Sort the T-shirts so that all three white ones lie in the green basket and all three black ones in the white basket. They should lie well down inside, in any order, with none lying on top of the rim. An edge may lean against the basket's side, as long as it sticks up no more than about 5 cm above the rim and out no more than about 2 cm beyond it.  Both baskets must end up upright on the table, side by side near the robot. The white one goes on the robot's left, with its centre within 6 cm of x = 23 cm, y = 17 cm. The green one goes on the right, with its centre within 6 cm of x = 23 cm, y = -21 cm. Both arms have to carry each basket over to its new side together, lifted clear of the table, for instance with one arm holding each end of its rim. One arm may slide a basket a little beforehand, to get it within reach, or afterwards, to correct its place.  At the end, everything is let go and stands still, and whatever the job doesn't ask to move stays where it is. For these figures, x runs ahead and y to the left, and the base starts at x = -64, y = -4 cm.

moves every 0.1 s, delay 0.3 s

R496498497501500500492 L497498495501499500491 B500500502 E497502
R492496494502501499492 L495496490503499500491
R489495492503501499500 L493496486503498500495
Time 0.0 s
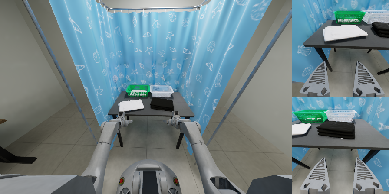C530 R560665407497565576600502502119e551605260 L448668406500566575600500501119e438605261 E500530

R489496492503501499500 L493497485503498500500
R491496491503501499500 L494496486503498500500
R490496491503502499500 L493496486503498501500
R490496492503502499500 L493496487503498501500
R489496492503501499492 L493496486503498500492
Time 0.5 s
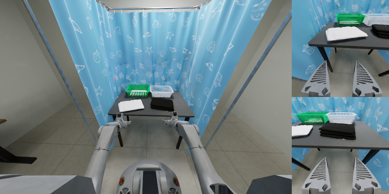C530 R556663404499562579600501501110e549606255 L445665401498563578600500503109e438607253 E500530

R490496492503501499492 L492496486503498500492
R490496491503501499495 L493496486503498500495
R490496491503501499500 L493496486503498500500
R490496491503501499500 L493496486503498500500
R490495492503501500500 L493496486503498500500
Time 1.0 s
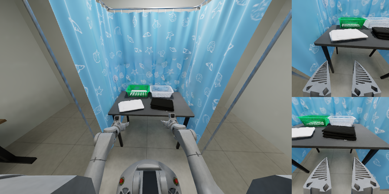C530 R551661401502558582600499498101e545606248 L442663395495559581600500506101e439607244 E500530

R491495492503501500500 L494496486503498500500
R491495492503502499491e501500486 L494496486503498500491
R490496491503502499491e502500486 L493496486503498500491
R491496492503501499500 L493496486504498500495
R491496492503501499500 L493496486504498500500
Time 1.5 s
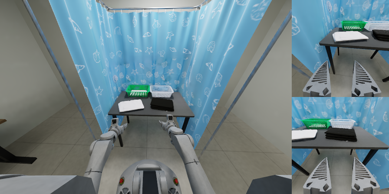C530 R546658397505553585600498495097e542605241 L439661388492554584600500509097e440607233 E500530

R490495491503501499500 L494497485503497500500
R490495491503501499500 L493496486503497500500
R491495492503501499500 L494496486503498500500
R491495492503501499492 L493496486503498500491
R490496492503501499492e504500489 L493496486503498500491
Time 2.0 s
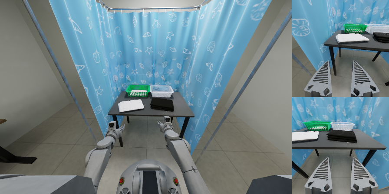C530 R541656393507549587600497494091e541604236 L436659383489549586599500513091e441605225 E500530

R490496491503502499500e505500490 L493495486503498500500
R491497491503501499500 L493495486503498500500e495494483
R490497491503501500500 L493495486503498500500e495493483
R490498491503501499500 L494495486503499501500
R490497491 L495496486503498500500
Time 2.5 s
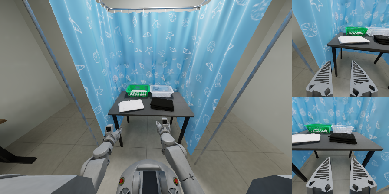C530 R537653390510544589600495491082e541604231 L433657376486545588599499516082e442603217 E500530

R490497491502501499492 L494496486503498500492
R491495492503502499492 L493495486503498500492
R490497491503502499495e503499493 L493495486503498500495
R490497491503501499500e504500493 L493495486503498500500
R491497492503501499500 L493495486504498500500
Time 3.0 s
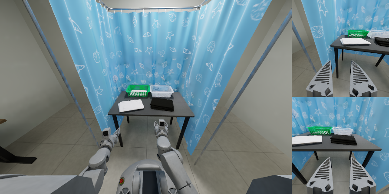C530 R531651386513539591599494489074e540603226 L429654369483540590598499519073e441600209 E500530

R490496491503501499500 L492495486504498500500e495492486
R489497491503501500500 L493497485503498500500e494492488
R490497491503501500491 L494497486502498501491
R490496491502501499491 L495497486503498500491
R494498494e508503500 L497498491502499500495e499495493
